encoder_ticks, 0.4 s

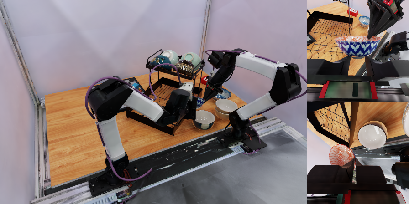R joints 10 55 52 -70 -24 53, 141 -185 170, 18 44 -88, -59 -67 -46, 5. L joints -82 85 39 29 -28 -16, 125 -99 149, 57 -77 -27, -77 -62 14, 49. Camera -548 381 775, 74 -33 -58, -40 -92 0
2163,2673,2640,1246,1780,2646,5,1112,3013,2489,2375,1730,1866,49

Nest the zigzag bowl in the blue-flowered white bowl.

2162,2678,2653,1241,1770,2641,0,1112,3015,2488,2376,1723,1864,39
